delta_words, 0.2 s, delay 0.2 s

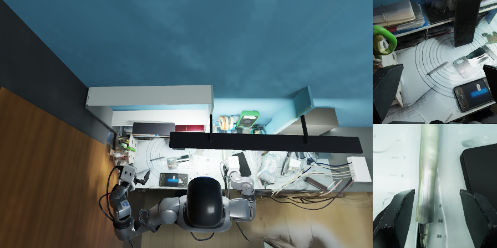R 215 1056 146, -4 81 58, 100 0 7, 45. L -221 860 106, 30 61 73, 93 -3 -36, 82. Camera 1105, -2 94 35, 100 2 0

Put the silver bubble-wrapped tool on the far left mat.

R left 13 down 25 away 14 tipnear 1 cw 3 close 1
